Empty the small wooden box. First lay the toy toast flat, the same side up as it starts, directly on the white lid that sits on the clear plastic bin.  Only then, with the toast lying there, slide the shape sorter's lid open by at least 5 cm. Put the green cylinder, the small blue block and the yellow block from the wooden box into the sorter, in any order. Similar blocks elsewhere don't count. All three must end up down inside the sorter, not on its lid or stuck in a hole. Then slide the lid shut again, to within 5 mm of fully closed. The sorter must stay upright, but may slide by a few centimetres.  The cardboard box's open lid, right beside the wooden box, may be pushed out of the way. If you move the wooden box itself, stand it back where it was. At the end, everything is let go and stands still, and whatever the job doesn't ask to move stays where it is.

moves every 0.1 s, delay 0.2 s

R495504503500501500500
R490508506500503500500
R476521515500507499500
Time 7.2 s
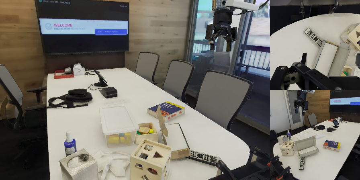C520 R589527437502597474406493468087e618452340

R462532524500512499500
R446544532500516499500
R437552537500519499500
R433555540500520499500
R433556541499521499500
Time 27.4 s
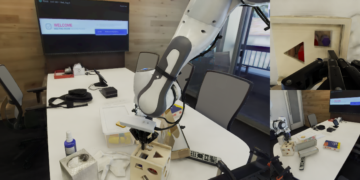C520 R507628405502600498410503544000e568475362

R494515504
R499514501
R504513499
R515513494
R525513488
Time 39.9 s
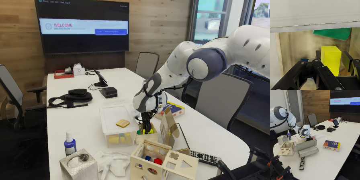C520 R515658482498600507483493598044e562524393

hold
hold
hold
hold
hold
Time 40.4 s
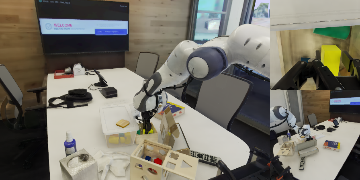C520 R515658482498600507483493598044e562524393

R500500501500499500460
R500500501500499500460
R500500501500499500460
R500500501500500500467
R500500501500500500470
R500500501500500500470
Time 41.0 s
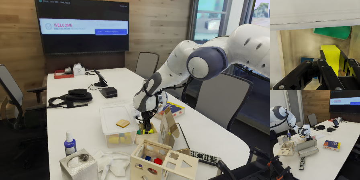C520 R515658482498600507483493598030e562524393

R500500501500500500470
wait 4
R500497501
R500493500
R500482498
R500473496
R500459493
R501448490
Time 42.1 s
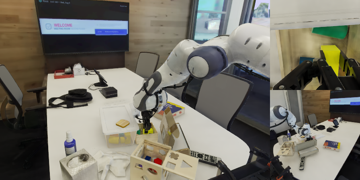C520 R515656483497600507483492598030e562522393

R501436486
R502429482
R503424473
R505423464
R507433448496499499490
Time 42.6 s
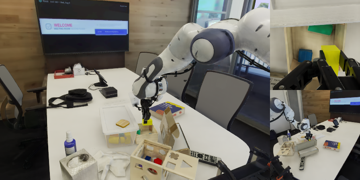C520 R513637483496600509483491598030e562508388

R508442435495499500490
R509462422492497501490
R509477413490496503490
R509489408488494504490
R507494406487493505490
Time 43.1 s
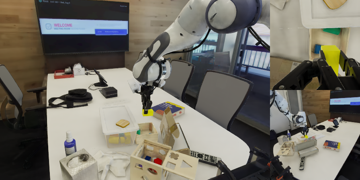C520 R512615466495600504479495598030e566487377

R505495408487492507490
R503494410488492508490
R502493411489492508490
R501493413489493508490
R501495420491495507490
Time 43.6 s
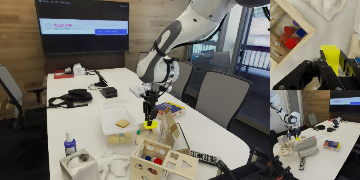C520 R514615433492599486469511594030e573474369

R501497427493496507490
R501500443497498505490
R500502456499500504490
R499501472501501503490
R498500483502502503490
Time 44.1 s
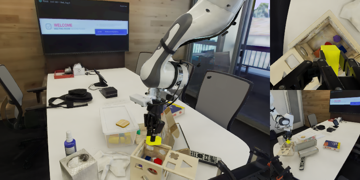C520 R514616403488596473460520590030e578468362

R497498493502502503490
R496497500502502503490
R495496503502502503490
R494496505502502503490
R493496505502503503490
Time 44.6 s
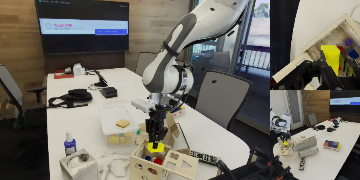C520 R516617396488595473459520589030e579466360

R493496505501503502490
R494497503
R496498502
R497499501
R498500501
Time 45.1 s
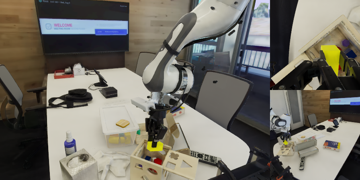C520 R515616396486595474461519590030e580466360

hold
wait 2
R498512501
R496523502
R494537504
R493550505
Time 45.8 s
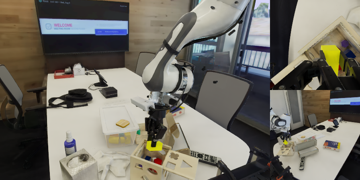C520 R514616396485595474461518590030e579466360

R494555505
R495556504
R496542504
R497537502
R497531501
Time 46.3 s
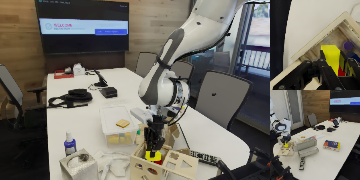C520 R514630396485596475462518591030e572473365

R497528500
R498526499
R498524499
R498521500
R498519500
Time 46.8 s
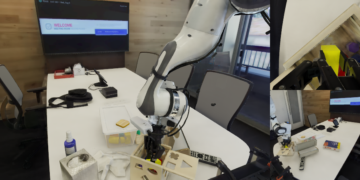C520 R514638394486596474462519591030e568479369

R498516501
R498515501
R498515501
R499513501
R501511501
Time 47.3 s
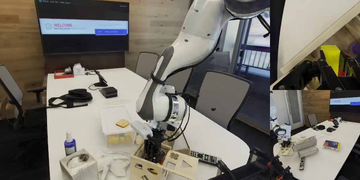C520 R514642393486596474462519591030e566481370

R500510501
R500508502
R500508502
R499507502
R499507502
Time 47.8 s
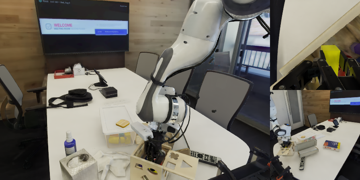C520 R514643393485596474462519591030e566482371

R499507502
R499507502
R499506502
R499504501
R499502500
hold
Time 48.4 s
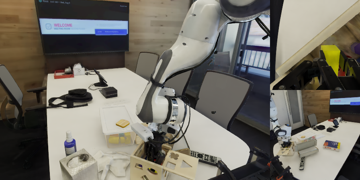C520 R515645393485595474461519590030e565483372

hold
R500498500
R501498500
R501498500
R501498500
R501498500
R501498500
R501498500
R501498500
R501498500
R501498500
R501498500
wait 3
R502499499
R502500499
R502500499
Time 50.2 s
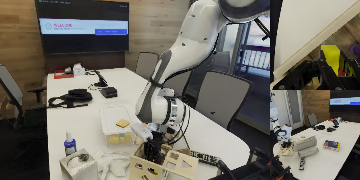C520 R514645394485595474461518590030e565484372

R502500499500500500514
R502500499500500500507
R501500499500500500507
hold
hold
hold
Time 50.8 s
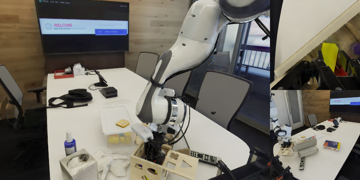C520 R514645394485595474461519590036e565484372

hold
hold
hold
hold
hold
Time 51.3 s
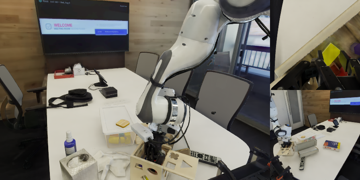C520 R514645394485595474461519590036e565483372

R500495501
R501489502
R502476503
R503464505
R504448504
R504436502
R505433508499501497500
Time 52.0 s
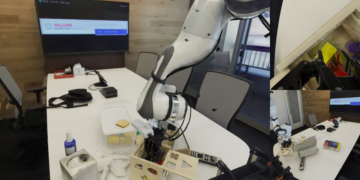C520 R514640396484596476461517591036e568480370

R507435514500502496500
R509452534503504494500
R510469551505506492500
R511487567506507489500
R507499578507508488500
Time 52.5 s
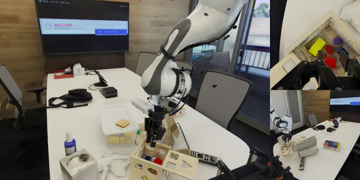C520 R514619404484596479462514592036e577469363

R504505586507509488500
R501510590508509487500
R501513592508509487500
R500515593509508486500
R500516592509508486500
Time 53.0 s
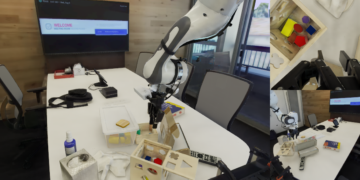C520 R519614432491599490473507596036e576471366

R501516592509508486500
R500525583508507487500
R500535575507506489500
R499553559504504491500
R499567546502503492500
